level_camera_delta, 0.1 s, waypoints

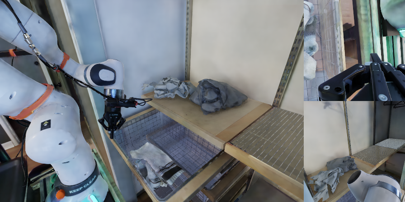R -222 442 540, -12 90 -43, -81 -34 -48, 0. Camera 415, -3 45 89, 100 8 0

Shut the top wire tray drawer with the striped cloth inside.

R489558488498505501499
